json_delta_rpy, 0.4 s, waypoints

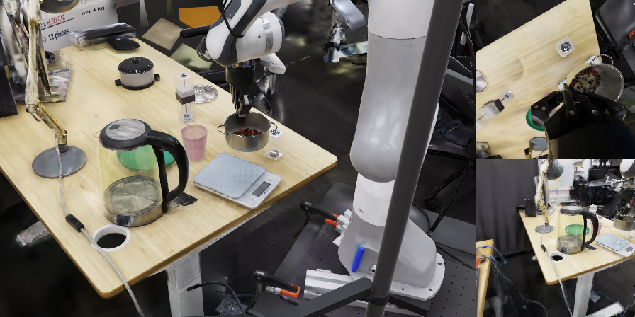R 444 -213 143, 0 0 -100, -71 71 0, 7. Camera -153 853 905, 40 -70 -59, -87 -49 -1

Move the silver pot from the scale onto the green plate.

{"arm": {"position": {"x": 142.4, "y": 37.1, "z": 29.1}, "rotation": {"roll": 0.1, "pitch": 0.2, "yaw": 5.4}, "grip": 0.00}}
